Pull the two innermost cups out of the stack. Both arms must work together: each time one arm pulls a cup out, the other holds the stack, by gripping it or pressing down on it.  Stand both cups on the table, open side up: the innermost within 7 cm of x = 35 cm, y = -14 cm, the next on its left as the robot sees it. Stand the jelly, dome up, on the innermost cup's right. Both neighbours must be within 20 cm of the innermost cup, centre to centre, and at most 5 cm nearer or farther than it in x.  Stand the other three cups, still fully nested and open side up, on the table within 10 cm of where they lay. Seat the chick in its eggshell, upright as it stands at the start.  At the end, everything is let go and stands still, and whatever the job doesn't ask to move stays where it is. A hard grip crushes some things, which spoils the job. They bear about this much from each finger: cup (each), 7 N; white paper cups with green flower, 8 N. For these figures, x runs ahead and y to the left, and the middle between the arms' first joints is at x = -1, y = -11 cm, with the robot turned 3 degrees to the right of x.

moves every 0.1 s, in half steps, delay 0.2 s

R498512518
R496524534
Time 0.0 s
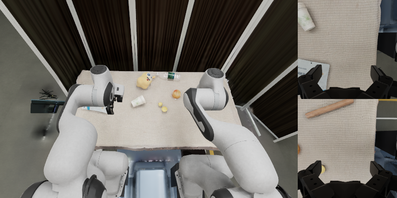C559 R577711360503600501499501400085e574628241 L454714362502600498497499400085e449628245

R493546562
R490554576
R489562590
R486564595
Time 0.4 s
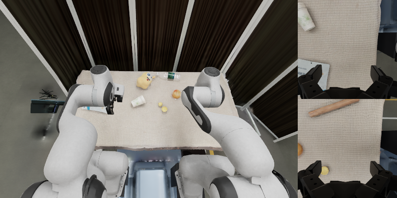C559 R576717368503600501499501400085e574625251 L454714362502600498497499400085e449628245

R487568601499500503500
R489568600
R489566600
R488566599
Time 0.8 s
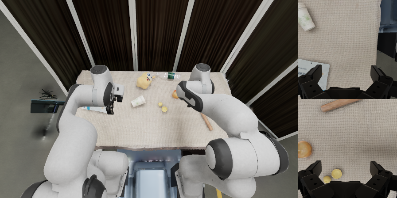C559 R574731387502600501499501400085e575621277 L454714362502600498497499400085e449628245

R487566597
R490568598
R490568600498500501500
R489568600
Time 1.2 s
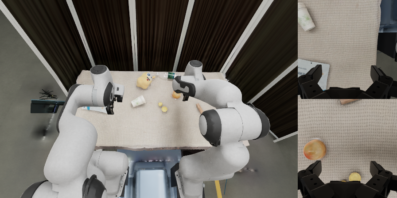C559 R571745407501600500499500400085e575625303 L454714362502600498497499400085e449628245

R490562593
R491556585
R493542562
R496532551
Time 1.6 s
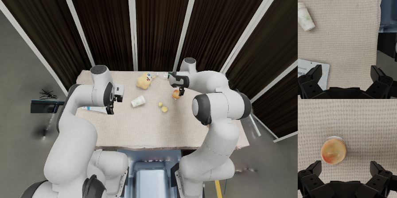C559 R569759426500600500499500400085e575635324 L454714362502600498497499400085e449628245

R500514523
R501502508
R503498497
hold
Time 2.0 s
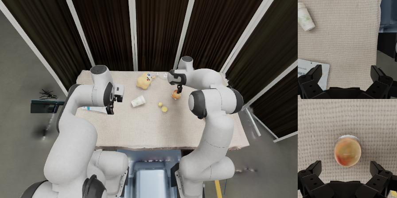C559 R568764434500600500499500400085e574642332 L454714362502600498497499400085e449628245

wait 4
R501522497
R502544495501500502500
R502566499
R501570502
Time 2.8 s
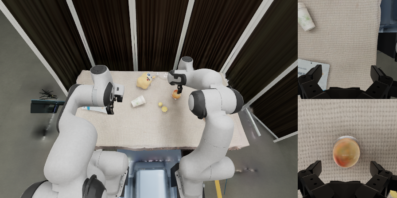C559 R568766433501600499499499400085e574642333 L454714362502600498497499400085e449628245

R499554503
R500540504
R500524504
R501518504
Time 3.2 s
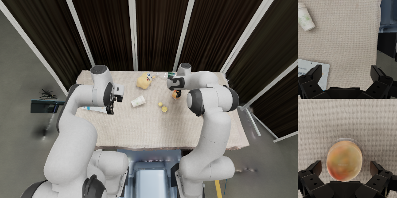C559 R569779433500600500499500400085e574647338 L454714362502600498497499400085e449628245

R501510502500498500472
R501502502500500500472
R500498504500500500476
R499500503500500500485
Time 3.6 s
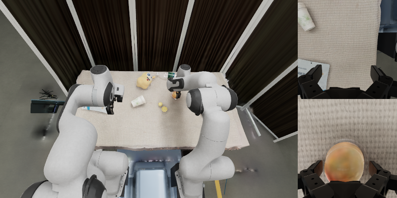C559 R569782433500600500499500400077e574649339 L454714362502600498497499400085e449628245

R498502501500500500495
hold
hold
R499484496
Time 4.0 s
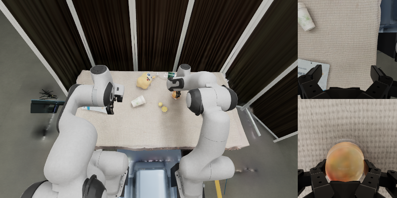C559 R569782433500600500499500400061e574648338 L454714362502600498497499400085e449628245

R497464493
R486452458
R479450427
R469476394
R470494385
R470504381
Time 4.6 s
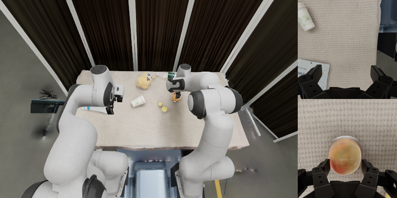C559 R566774424501600499499499400057e573641331 L454714362502600498497499400085e449628245

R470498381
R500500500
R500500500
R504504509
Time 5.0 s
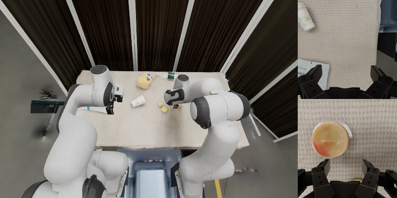C559 R560774402500600500499500400057e572632319 L454714362502600498497499400085e449628245

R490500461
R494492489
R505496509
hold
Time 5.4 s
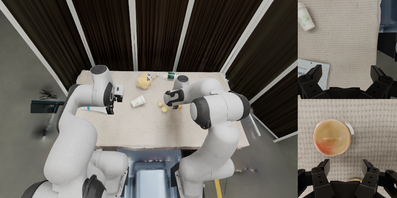C559 R560774402500600500499500400057e571632319 L454714362502600498497499400085e449628245

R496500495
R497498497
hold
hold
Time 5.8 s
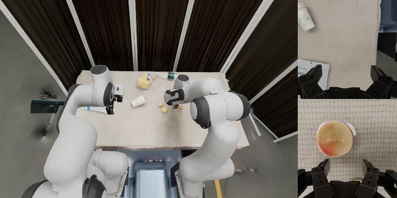C559 R560774403500600500499500400057e572632319 L454714362502600498497499400085e449628245

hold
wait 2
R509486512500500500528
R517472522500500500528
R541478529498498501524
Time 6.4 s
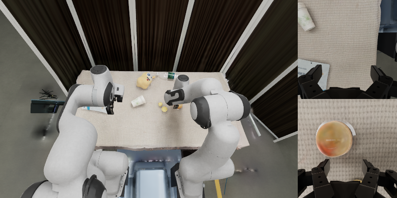C559 R560774403500600500499500400059e572632319 L454714362502600498497499400085e449628245

R557494528498498501515
R548532518498500501507
R523552511
R500554504
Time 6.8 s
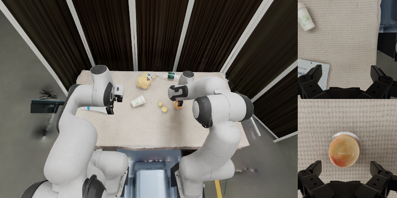C559 R569771408500600499499499400085e574633320 L454714362502600498497499400085e449628245

R500540504
R503520503
R501516502
R501510502501498497472
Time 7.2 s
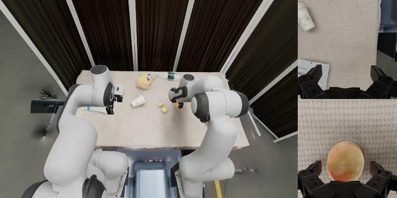C559 R570780408500600499499499400085e575637326 L454714362502600498497499400085e449628245

R501504502501498497472
R501500502499500498476
R503500501500500500486
R503502501500500500495
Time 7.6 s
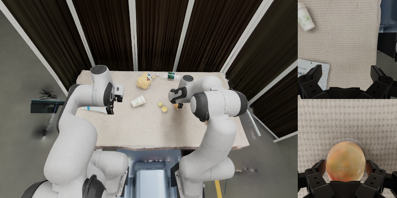C559 R570782409500600500499500400067e575637327 L454714362502600498497499400085e449628245

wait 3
R499482496
R495462491
R476452458
R458454428
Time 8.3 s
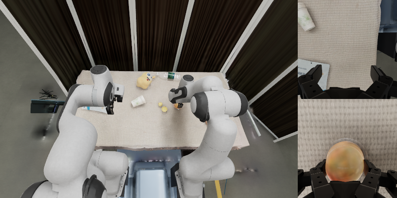C559 R570780409500600500499500400061e574636325 L454714362502600498497499400085e449628245

R442478398
R442490396
R443496393
R444494395
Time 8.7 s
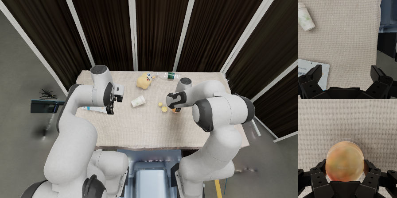C559 R562774393500600499500499400061e572629314 L454714362502600498497499400085e449628245

R453506415
R464520432
R481532467
R491532486
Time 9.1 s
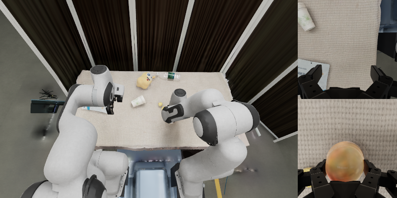C559 R552775374500600499500499400061e570625304 L454714362502600498497499400085e449628245

R497522503
R500516504
R500504504500500500524
R501500502500500500524
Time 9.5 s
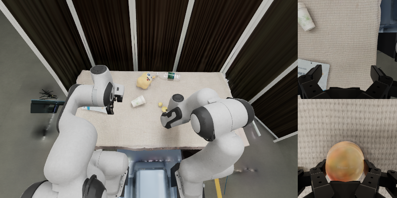C559 R550781370500600499499499400061e569627308 L454714362502600498497499400085e449628245

R500498500500500500522
R500498500500500500513
hold
hold
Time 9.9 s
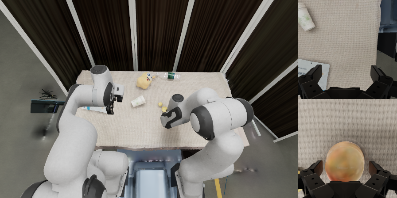C559 R550782370500600499499499400083e569627309 L454714362502600498497499400085e449628245

hold
R500478500
R500460500
R498430501
R497416499
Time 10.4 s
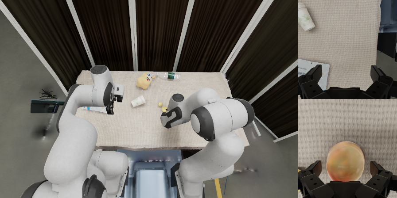C559 R550779371500600500499500400085e569626306 L454714362502600498497499400085e449628245

R476424528500496500500
R458440559500492500500
R437474588497490499500
R437492594497490499500
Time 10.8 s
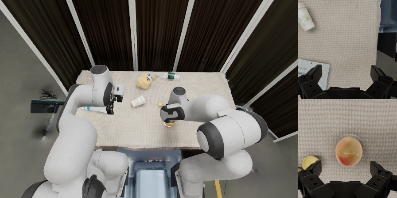C559 R547764374500600501502501400085e570622293 L454714362502600498497499400085e449628245

R438500596497490499500
R437496594499490498500
R437492594499488498500
R437492594500490500500
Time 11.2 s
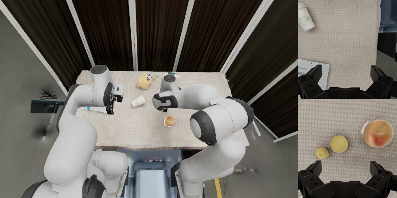C559 R534761393500600500510500400085e567626307 L454714362502600498497499400085e449628245

R444496583498490501500
R452496578499490498500
R463496556499494498500
R471498543499496498500
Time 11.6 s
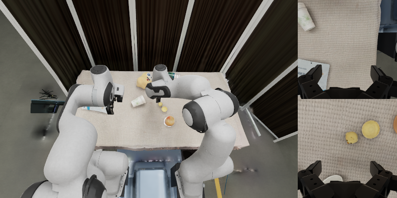C559 R522759411499600500517500402085e563633319 L454714362502600498497499400085e449628245

R488500519
R496502508
hold
hold
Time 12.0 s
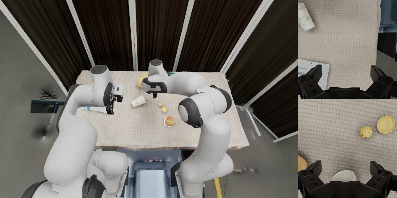C559 R517759418500600499520499402085e561638325 L454714362502600498497499400085e449628245

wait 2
R509500495500510500465
R515500490500518500465
R529500481500528500469
R534498477500536500478
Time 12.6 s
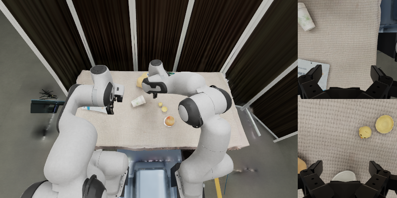C559 R518759418500600499516499401076e561637325 L454714362502600498497499400085e449628245

R537500473500538500488
R536500476503538501500
R533502475503538501500
R535504474500538500500
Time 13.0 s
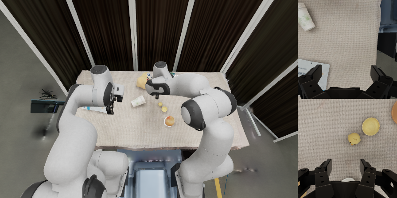C559 R525759413500600499490499401050e563634321 L454714362502600498497499400085e449628245

R529520476500534500500
R525536482500528500500
R511554489500514500500
R502558499
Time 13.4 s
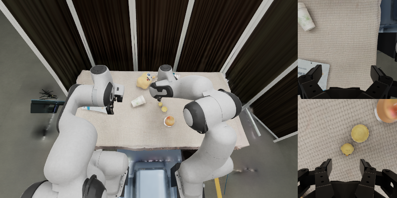C559 R532761409500600499464499407050e564632318 L454714362502600498497499400085e449628245

R496558506
R501556504
R501544504
R499536503
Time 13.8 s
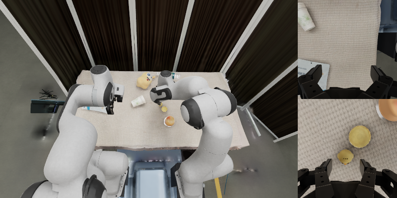C559 R533773407500600499461499408050e563636323 L454714362502600498497499400085e449628245

R499522503
R501518502
R501508504502502499476
R499502503502502499476
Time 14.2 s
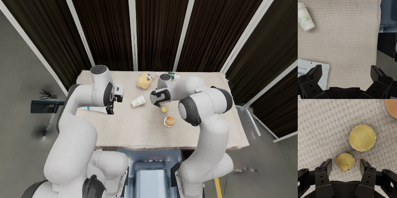C559 R533780407500600499461499408050e562639327 L454714362502600498497499400085e449628245

R499498503500500500480
R500500500500500500489
hold
hold
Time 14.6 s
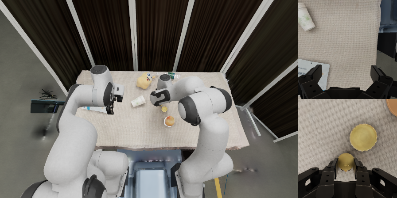C559 R533780408500600499460500408027e561639327 L454714362502600498497499400085e449628245

hold
R500482500
R501464502
R511442483
R519436465
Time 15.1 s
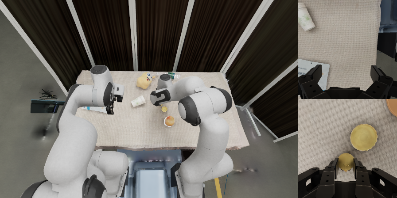C559 R533778408500600500460500408026e562638326 L454714362502600498497499400085e449628245

R530462448
R533488447
R527512458
R518512474
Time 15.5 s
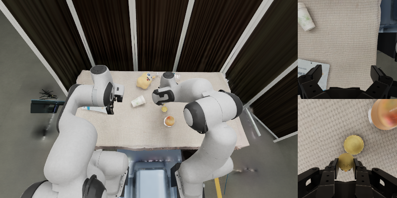C559 R537768401501600499460500408026e565631316 L454714362502600498497499400085e449628245

R507508489
R502510495
R501506497
hold
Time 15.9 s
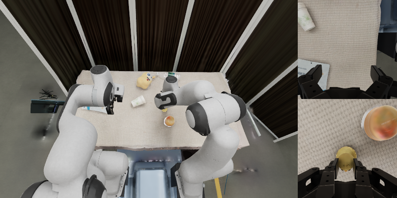C559 R541771396500600500460500408026e566630314 L454714362502600498497499400085e449628245

hold
hold
R501514502
R501528502
R500536500
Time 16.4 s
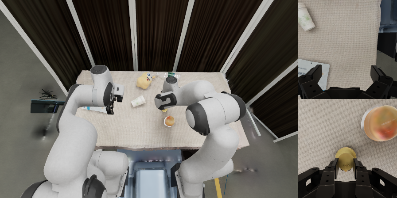C559 R541771396500600500460500408026e566630315 L454714362502600498497499400085e449628245

R499530503
R499516503
R499512503
R501508502500498500520
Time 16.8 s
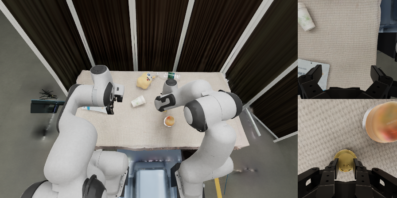C559 R541777396500600499460499408026e565632318 L454714362502600498497499400085e449628245

R501504502500500500520
R501500502500500500517
R500500500500500500508
hold
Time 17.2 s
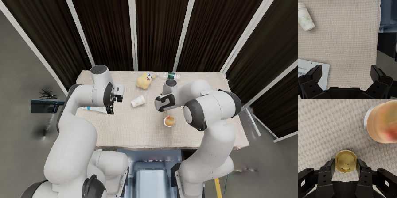C559 R541778396500600499460499408042e565633319 L454714362502600498497499400085e449628245

hold
R500478500
R500458500
R492422501500496500539
R484406502498494501539
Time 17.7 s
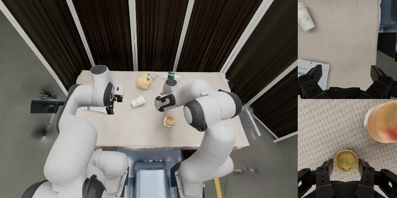C559 R541776396500600500460500408046e565632318 L454714362502600498497499400085e449628245

R439434514498474507536
R404472528498456511527
R377510536497450514518
R384512537499448513509
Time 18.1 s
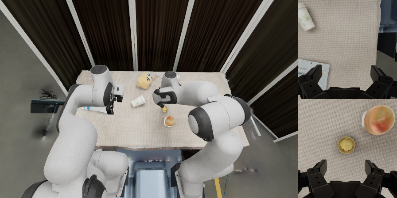C559 R533760398497600500474499403072e566628310 L454714362502600498497499400085e449628245

R386502538499448515500
R385504535499448513500
R393506534496452512500
R404506534498456511500
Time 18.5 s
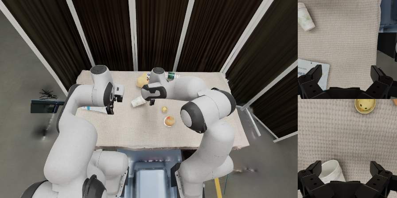C559 R508762405488599497513498401085e561634320 L454714362502600498497499400085e449628245

R431502526499468509500
R449502517500478506500
R478502508499488503500
R493500503
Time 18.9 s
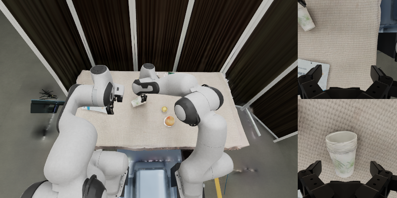C559 R490763411482598492540500408085e557642329 L454714362502600498497499400085e449628245

hold
hold
hold
hold
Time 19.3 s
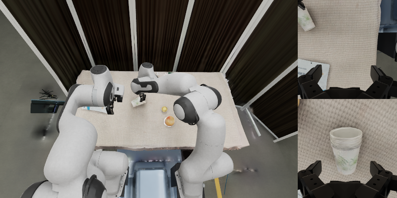C559 R488763412481598491543500410085e557644331 L454714362502600498497499400085e449628245

R497518499499498498488
R494536496499496498488
R488558496500498500491
R487562499
R489560500502500499494
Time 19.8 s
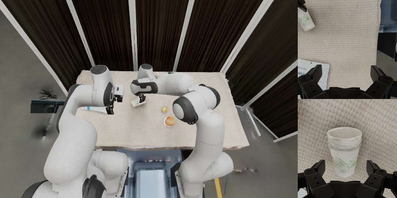C559 R487768410482598490545499411073e556646333 L454714362502600498497499400085e449628245

R489556500502500499494
R489544500
R494534500
R497520503
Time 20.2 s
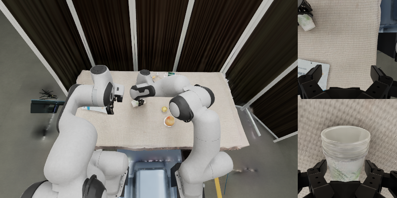C559 R485780409482598490545499411067e553651337 L454714362502600498497499400085e449628245

R497514503
R499508503502500499494
R499504503502500499494
hold
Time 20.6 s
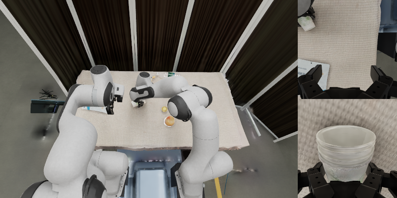C559 R484784409482598490545499411066e552654339 L454714362502600498497499400085e449628245

hold
R501498502
R501494502
R501478502
R500464500
